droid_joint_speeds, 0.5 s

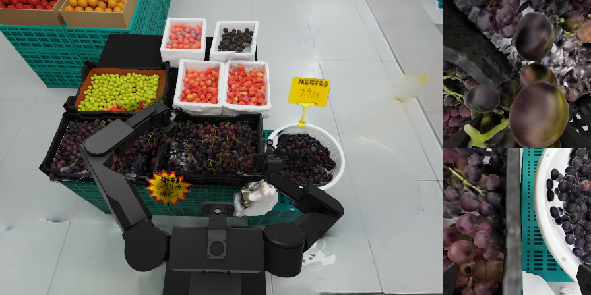R joints -40 43 54 -119 -37 -58 81, 444 -226 136, 56 0 -83, 0 -100 -1, 99. L joints 99 -37 -113 70 101 -10 -76, 549 254 196, 0 0 -100, -65 -76 0, 55. Camera -103 1 1181, 51 -1 -86, 2 -100 2

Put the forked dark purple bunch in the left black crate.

[0.00, 0.00, 0.00, 0.00, 0.00, 0.00, 0.00, 0.01, -0.02, -0.14, 0.00, -0.21, -0.09, -0.25, 0.18, 0.48]
